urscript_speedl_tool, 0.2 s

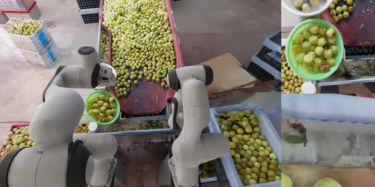R 289 1214 575, 0 99 15, -5 -15 99, 33. L -221 772 536, -1 100 3, 100 1 -2, 78. Camera 1242, 1 84 54, 100 -2 0

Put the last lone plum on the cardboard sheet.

speedl(in_tool([0.000, -0.005, 0.021, 0.00, 0.00, 0.00]), a=5) # right
rq_move(153) # right
speedl(in_tool([0.000, 0.000, 0.000, 0.00, 0.00, 0.00]), a=5) # left
rq_move(0) # left
